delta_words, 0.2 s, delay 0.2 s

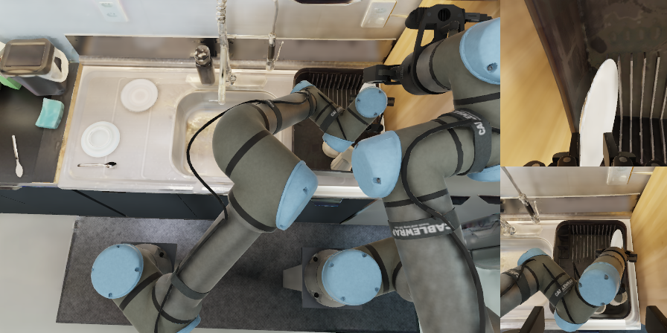R 284 606 385, 0 89 46, 100 1 -3, 88. L 397 1025 571, 31 83 46, -95 23 22, 23. Camera 1204, -1 95 31, 100 1 0

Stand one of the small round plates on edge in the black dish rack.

L left 6 up 16 near 8 tipaway 0 open 1
